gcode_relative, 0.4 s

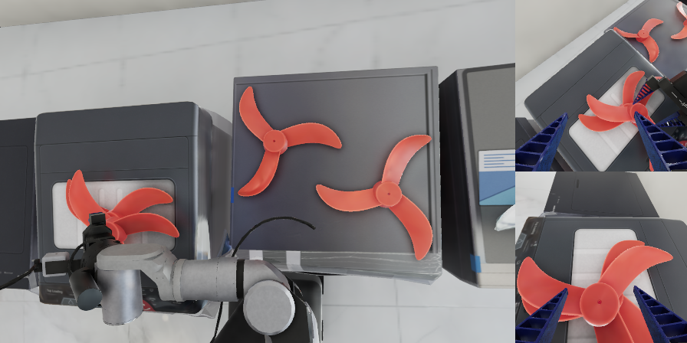R 322 312 238, 10 80 -59, 99 0 16, 89. L 400 416 433, 50 -45 -74, -67 -74 0, 88. Camera 453 -238 894, 6 20 -98, 2 -98 -20

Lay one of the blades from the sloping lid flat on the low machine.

T1 G91 G1 X3.2 Y-18.7 Z-29.7 A1.6 B1.4 C-0.1 S89.0
T2 G91 G1 X0.0 Y0.0 Z0.0 A0.0 B0.0 C0.0 S88.5
